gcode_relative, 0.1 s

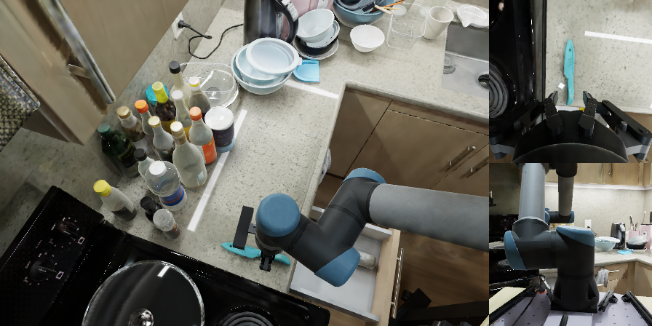R 597 270 83, 0 -1 -100, 58 -81 1, 54. Camera 495 427 901, 36 -29 -88, -64 -76 -1

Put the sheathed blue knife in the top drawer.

G91 G1 X0.8 Y0.6 Z-8.7 A-0.1 B-0.1 C0.3 S45.3
